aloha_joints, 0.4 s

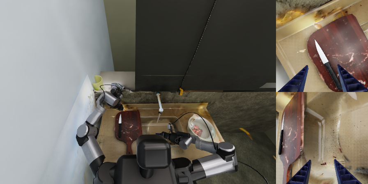R joints -53 -99 81 -130 -94 0 -51, 342 -174 162, 52 61 -60, 4 -72 -69, 45. L joints -87 59 -43 -76 81 95 76, 524 199 333, 34 -15 -93, -41 -91 0, 59. Camera -76 64 1216, 68 -4 -73, -3 -100 3
[-1.525, 1.030, -0.748, -1.328, 1.417, 1.649, 1.330, 0.57, -0.932, -1.732, 1.421, -2.274, -1.633, -0.004, -0.882, 0.44]

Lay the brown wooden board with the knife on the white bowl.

[-1.525, 1.030, -0.748, -1.328, 1.417, 1.649, 1.330, 0.58, -0.947, -1.623, 1.490, -2.212, -1.370, -0.109, -0.558, 0.45]
